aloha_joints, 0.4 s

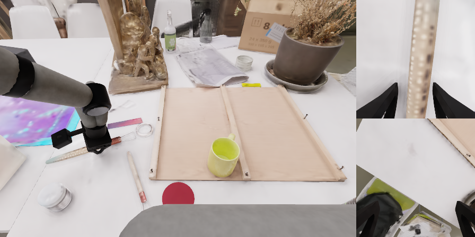R joints -94 61 -88 -26 28 -85 -99, 378 -519 309, 0 0 -100, 77 64 0, 89. L joints -87 43 -115 -86 -126 -47 16, 405 340 17, 5 31 -95, 86 47 20, 41. Torso joints 511. Base. Camera 65 60 503, 69 1 -72, 1 -100 -1
[-1.514, 0.756, -2.004, -1.496, -2.203, -0.820, 0.274, 0.45, -1.642, 1.071, -1.531, -0.456, 0.481, -1.483, -1.732, 0.99, 0.511, 0.000, 0.000, 0.000]

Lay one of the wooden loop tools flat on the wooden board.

[-1.540, 0.710, -2.056, -1.461, -2.155, -0.782, 0.258, 0.46, -1.642, 1.071, -1.531, -0.456, 0.481, -1.483, -1.732, 0.99, 0.511, 0.000, 0.000, 0.000]
